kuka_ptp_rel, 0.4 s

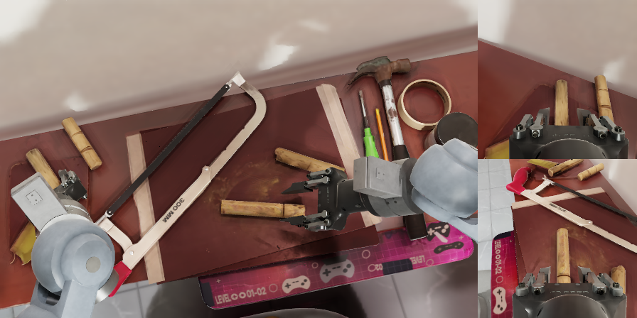R joints -57 42 -5 116 8 -35 -42, 320 -46 57, 16 63 -76, 97 -24 0, 42. L joints 72 -60 -19 -117 -70 34 -65, 433 330 50, 58 28 -77, 44 -90 0, 43. Camera 137 66 1002, 28 -5 -96, -18 -98 0

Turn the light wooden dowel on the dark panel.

R: PTP_REL {A1 1.49, A2 1.40, A3 -1.37, A4 -1.30, A5 -0.69, A6 -0.37, A7 -0.73}
R: GRIP(42.3)
L: PTP_REL {A1 -0.02, A2 0.06, A3 0.05, A4 0.00, A5 -0.08, A6 -0.03, A7 -0.03}
L: GRIP(41.8)
